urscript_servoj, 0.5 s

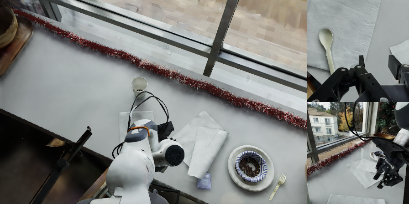R joints 17 -21 22 -176 85 166 80, 283 155 115, 21 33 -92, 85 -52 0, 44. Camera -19 -36 1270, 36 27 -89, 63 -78 1
servoj([0.2955, -0.3726, 0.3830, -3.0688, 1.4774, 2.8916, 1.3897])
rq_move(127)

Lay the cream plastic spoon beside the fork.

servoj([0.1259, -0.3834, 0.5449, -3.0615, 1.5135, 2.8141, 1.3384])
rq_move(128)
